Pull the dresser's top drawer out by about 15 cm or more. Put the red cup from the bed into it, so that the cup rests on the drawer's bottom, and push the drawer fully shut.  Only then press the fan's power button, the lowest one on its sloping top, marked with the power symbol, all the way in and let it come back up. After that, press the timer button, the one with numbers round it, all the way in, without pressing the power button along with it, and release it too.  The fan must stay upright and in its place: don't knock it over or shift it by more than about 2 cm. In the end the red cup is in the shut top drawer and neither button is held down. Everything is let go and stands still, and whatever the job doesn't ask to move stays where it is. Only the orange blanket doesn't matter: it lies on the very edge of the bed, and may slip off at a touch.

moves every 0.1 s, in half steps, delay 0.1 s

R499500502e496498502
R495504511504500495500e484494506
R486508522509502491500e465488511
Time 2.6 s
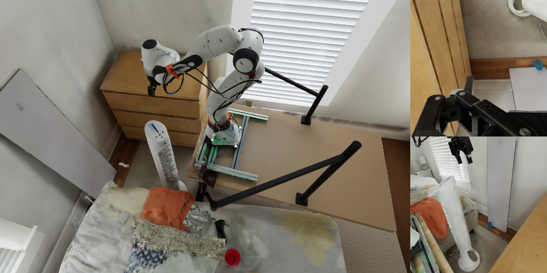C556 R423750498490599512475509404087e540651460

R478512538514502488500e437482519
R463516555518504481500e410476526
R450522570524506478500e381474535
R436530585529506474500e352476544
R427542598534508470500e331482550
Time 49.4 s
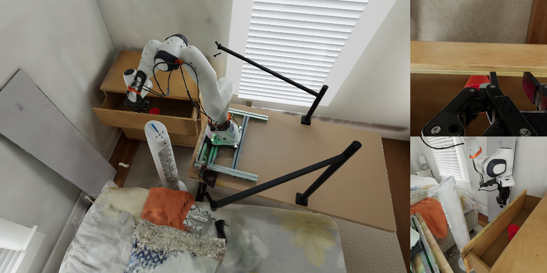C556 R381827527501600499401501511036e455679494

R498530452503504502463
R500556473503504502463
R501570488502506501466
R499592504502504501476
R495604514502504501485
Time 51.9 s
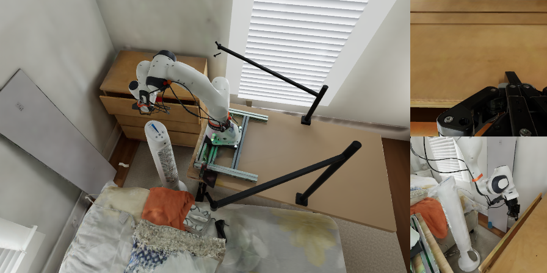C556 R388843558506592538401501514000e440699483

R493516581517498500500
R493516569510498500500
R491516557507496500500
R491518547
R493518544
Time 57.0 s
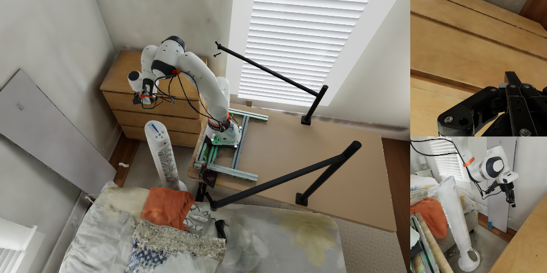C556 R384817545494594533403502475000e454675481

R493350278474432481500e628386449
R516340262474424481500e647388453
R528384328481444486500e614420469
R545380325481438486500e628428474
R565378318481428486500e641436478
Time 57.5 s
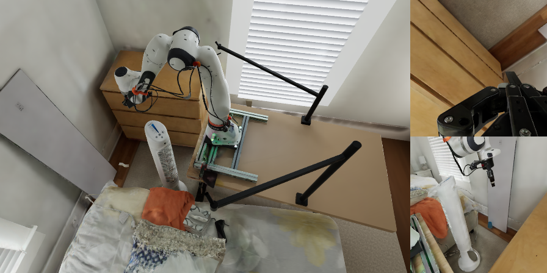C556 R379791507492598518424506436000e475658473

R586362291480414483500e663440482
R573394341484436488500e630456487
R591390343485432489500e644464495
R610394350485424489500e651474503
R631392343487414488500e663484509
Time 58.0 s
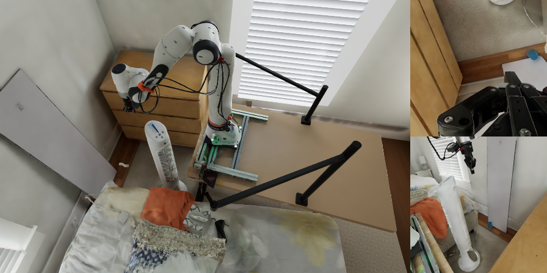C556 R391769475494599508463505407000e499649470

R643392346485414489500e669494516
R643400366489418492500e663506524
R636418393490428493500e648514528
R620438419492438494500e622520529
R595458440492452494500e593520525
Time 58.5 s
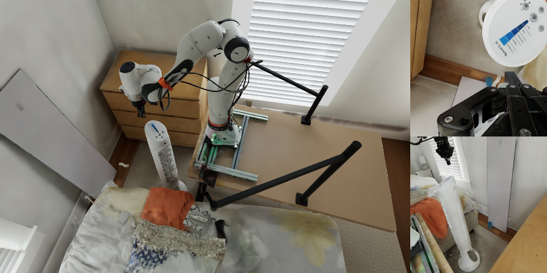C556 R414751451498600504517504402000e526648472

R565474458492468494500e559514518
R537486472491484496500e529508511
R518494478491494496500
R507498480491498496500
R504500481491500496500
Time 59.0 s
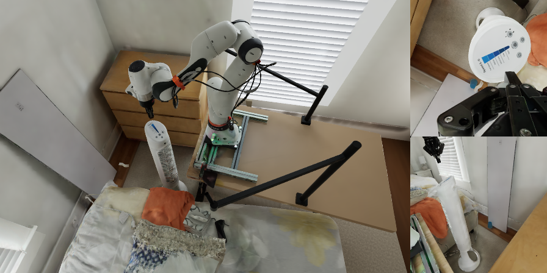C556 R424747447498600504535504406000e538650475

R502498480491502496500
R502498480491502496500
R500496483494502495500
R498496489
R496496495
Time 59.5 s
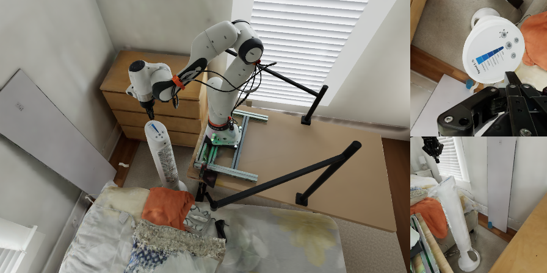C556 R425747445499600501534501406000e538650475

R494496498
R493498500
R496500499
R496502499
R497504500
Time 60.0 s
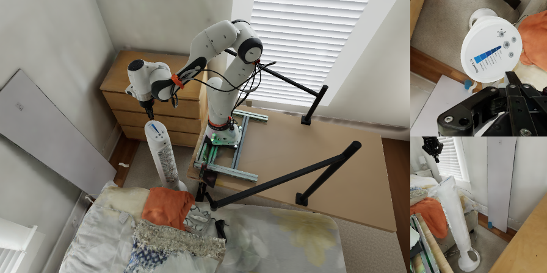C556 R425746445500600500534500406000e537650475

hold
hold
hold
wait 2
R511538491504500498500e487496501
R540624472510500490500e451488497
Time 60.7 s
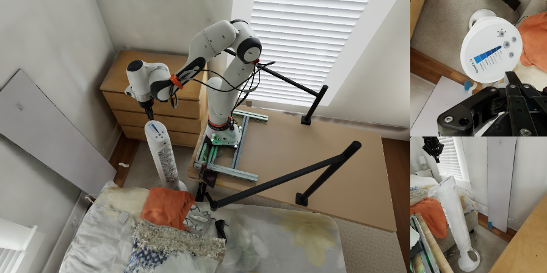C556 R425747444501600500534500406000e535649475

R578704460518498486500e417482489
R587716464519500487500e408482483
R564658482517500493500e432488485
R530582497510502500500
R502526504505502506500
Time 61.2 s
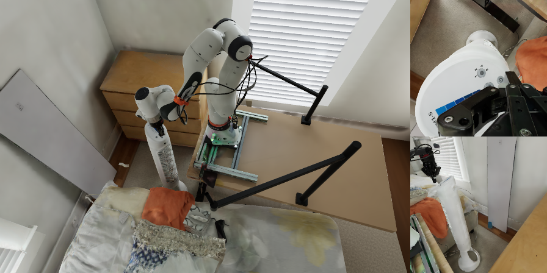C556 R438775438512599507537502407000e524647473

R491504506503504510500
R493500507503502510500
R493500507503502510500
R495500506504502508500
R501500506503502507500
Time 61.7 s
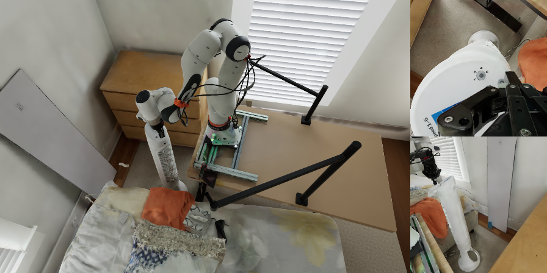C556 R437777438510599508536504407000e522647472

R505500504
R506500502
R504500501
hold
hold
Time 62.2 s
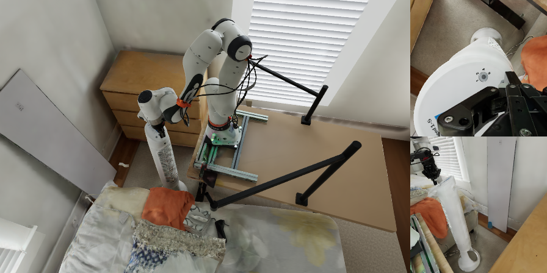C556 R437777439508599509535505406000e524647473

R498506499
R497512498
R495518496
R494522498
R492526497
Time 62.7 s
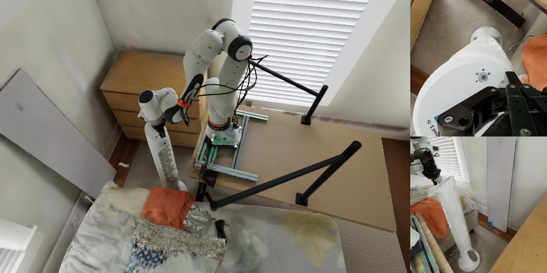C556 R437777439507599508535505407000e524647473

R492528497
R492524497
R494518498
R494514498
R494510498
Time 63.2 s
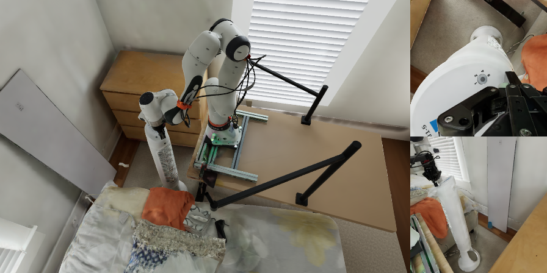C556 R437780439507599508535505407000e522647472

R494510498
R494510498
R494510498
R494508498
R494508498
R502486497
R510464493
R510460507
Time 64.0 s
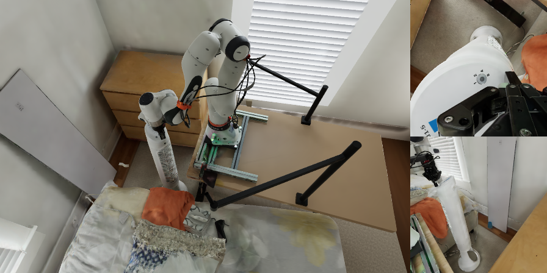C556 R437780438507599508535505407000e522647472

R509460519
R508464530
R507468535
R508472537
R509478531
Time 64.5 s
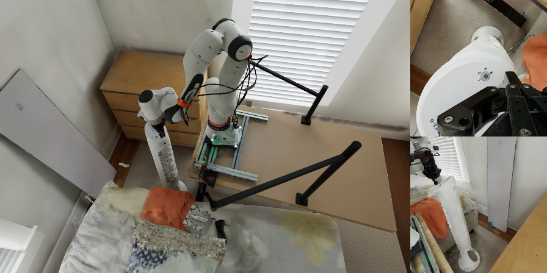C556 R437777440507599509534506406000e524647473

R508482530
R508488530499496494500
R508490533499496494500
R508492533499496494500
R509492529500496497500
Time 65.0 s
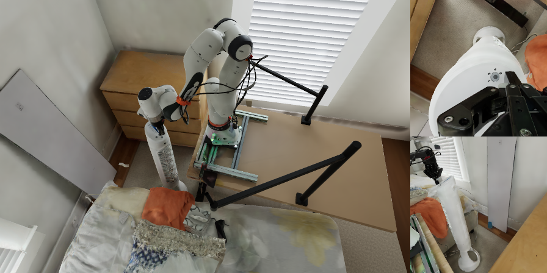C556 R436776443507599509533506406000e525647474

R511492523500494497500
R512490518500494497500
R511490515500494497500
R509488514
R509488514
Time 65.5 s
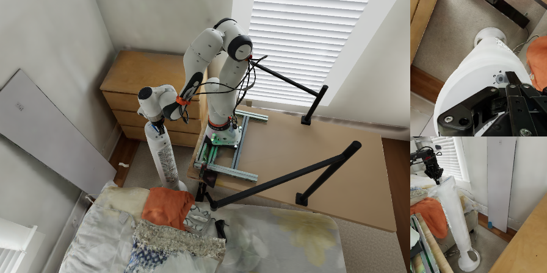C556 R436776444507599509534506406000e525648474

R509488514
R509490509
R506494505
R504498501
hold
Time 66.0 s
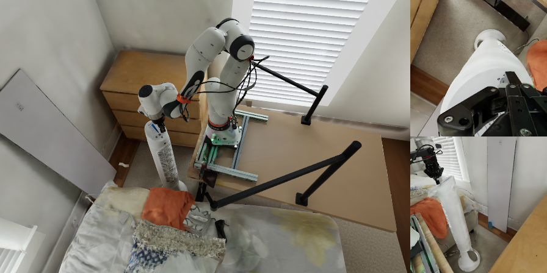C556 R437775446508599509536506407000e527648475

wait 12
R498500496
R498500496
R495504496
R494510495
R491514496
R489518495
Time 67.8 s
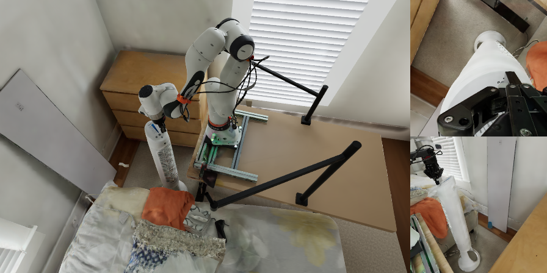C556 R438776446509599510536506407000e527648475

R487520493
R486520495
R486514495
R488510496
R490508497
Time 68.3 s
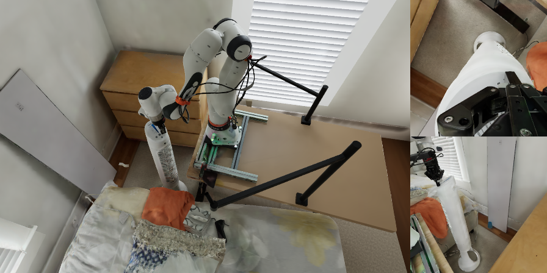C556 R437778446510599510536506407000e525647474

R490508497
R490508497
R490508497
R490508497
R490508497
R498480489
R508452481
R514406478
R521366478
R522338484499500502540
R520326490499500504540
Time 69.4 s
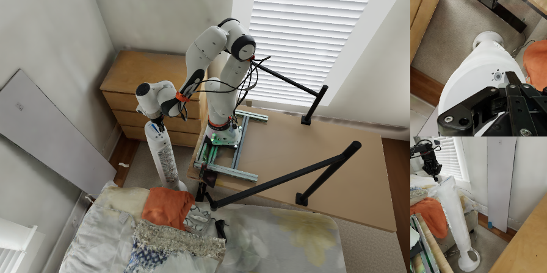C556 R437767444510599509536505407001e530648476

R519372494499500504540
R520422497499500502540
R518468498500500500540
R517490497502500497540
R514496498502500497540
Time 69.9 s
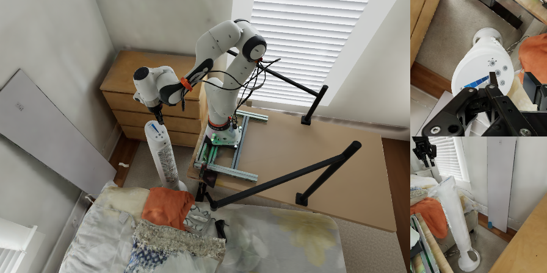C556 R438749443507599508535505406042e540652480

R514496498502500497540
R511494498501500498532
R507494497500500500523
R504494498502500501514
R503494500500500503505
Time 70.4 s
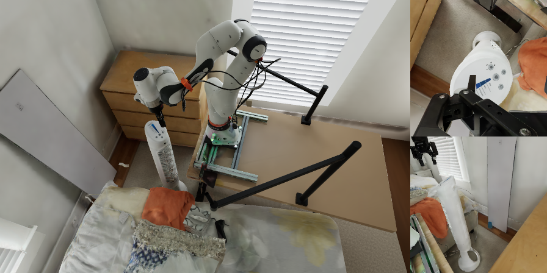C556 R439749443509599509536505407085e541652480

R502496501
R502498501
hold
hold
R502504501
